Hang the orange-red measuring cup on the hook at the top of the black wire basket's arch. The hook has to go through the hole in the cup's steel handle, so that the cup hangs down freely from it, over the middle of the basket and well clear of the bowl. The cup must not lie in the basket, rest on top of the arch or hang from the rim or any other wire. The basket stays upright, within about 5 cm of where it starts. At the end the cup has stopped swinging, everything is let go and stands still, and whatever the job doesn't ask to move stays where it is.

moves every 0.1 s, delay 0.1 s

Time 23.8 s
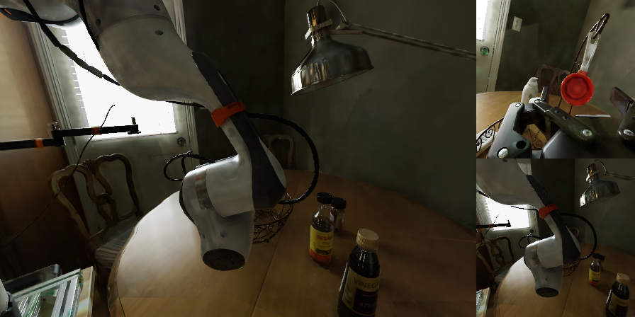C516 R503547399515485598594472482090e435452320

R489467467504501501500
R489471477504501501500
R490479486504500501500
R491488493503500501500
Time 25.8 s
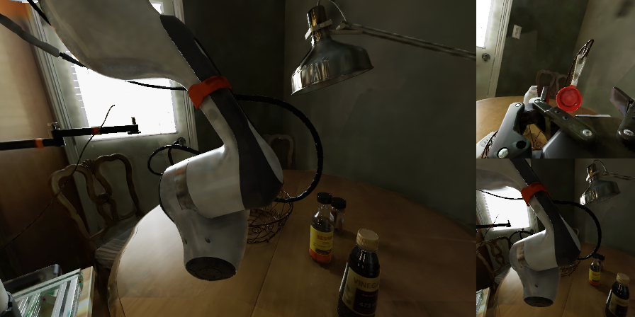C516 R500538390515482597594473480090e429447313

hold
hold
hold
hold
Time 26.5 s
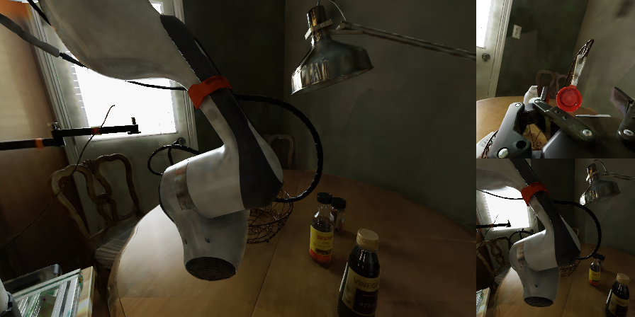C516 R500538390515482597594473480090e429447313

done
